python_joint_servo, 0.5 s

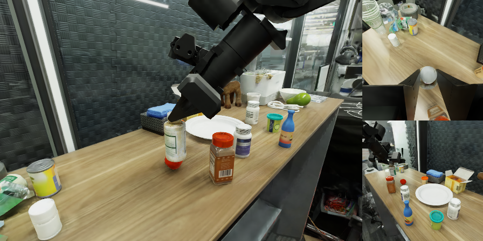R joints 35 121 108 -34 -2 -2, 463 335 163, 54 43 -73, 62 -79 0, 23. Camera 214 554 277, 68 -64 -36, -69 -72 -2
arm.servo_j([0.617, 2.110, 1.884, -0.589, -0.033, -0.037])
arm.gripper.move(0.023)

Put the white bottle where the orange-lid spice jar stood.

arm.servo_j([0.609, 2.103, 1.892, -0.600, -0.038, -0.043])
arm.gripper.move(0.017)
